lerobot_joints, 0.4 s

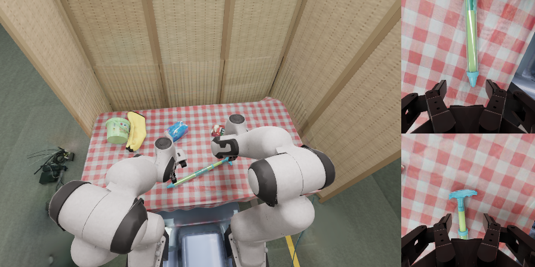R joints 7 -5 2 -153 1 148 32, 409 -180 122, -1 0 -100, -93 -38 1, 52. L joints -6 -20 -20 -170 -13 151 10, 296 135 111, 0 0 -100, -92 -39 0, 63. Camera -159 10 1164, 57 -3 -82, -3 -100 2
{"right_j1.pos": 7.3, "right_j2.pos": -4.6, "right_j3.pos": 2.4, "right_j4.pos": -153.0, "right_j5.pos": 0.6, "right_j6.pos": 148.0, "right_j7.pos": 32.0, "right_grip.pos": 62, "left_j1.pos": -5.7, "left_j2.pos": -20.0, "left_j3.pos": -19.6, "left_j4.pos": -170.4, "left_j5.pos": -13.3, "left_j6.pos": 150.9, "left_j7.pos": 9.7, "left_grip.pos": 74}

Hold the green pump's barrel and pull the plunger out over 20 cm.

{"right_j1.pos": 7.8, "right_j2.pos": 2.2, "right_j3.pos": 2.8, "right_j4.pos": -151.5, "right_j5.pos": -0.5, "right_j6.pos": 153.6, "right_j7.pos": 30.5, "right_grip.pos": 62, "left_j1.pos": -5.2, "left_j2.pos": -12.9, "left_j3.pos": -23.2, "left_j4.pos": -170.2, "left_j5.pos": -13.0, "left_j6.pos": 157.8, "left_j7.pos": 3.8, "left_grip.pos": 74}
